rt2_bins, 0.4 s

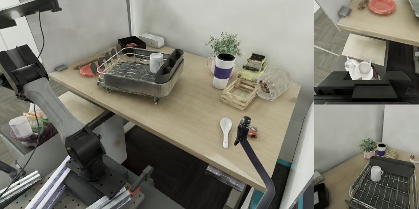R 117 532 196, 60 15 -78, 24 -97 0, 31. Camera -204 -362 784, 66 44 -61, 56 -83 1

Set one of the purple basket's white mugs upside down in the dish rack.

0 127 129 128 129 128 128 143
